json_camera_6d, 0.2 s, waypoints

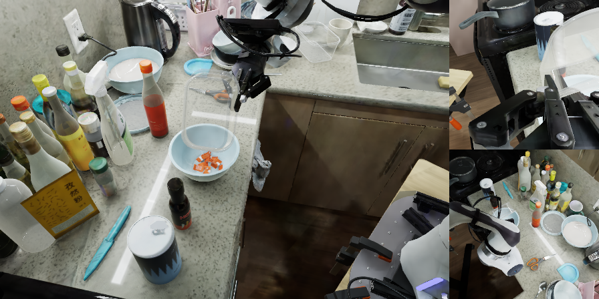R 25 -104 709, -33 89 -32, -89 -19 40, 7. Camera 666, 0 -67 -74
{"arm": {"position": [0.025, -0.104, 0.709], "rotation": [-0.297, -0.419, -0.858, -0.895, -0.191, 0.403], "gripper": 0.007}}

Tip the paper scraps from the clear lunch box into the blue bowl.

{"arm": {"position": [0.024, -0.110, 0.722], "rotation": [-0.300, -0.475, -0.827, -0.901, -0.145, 0.410], "gripper": 0.000}}
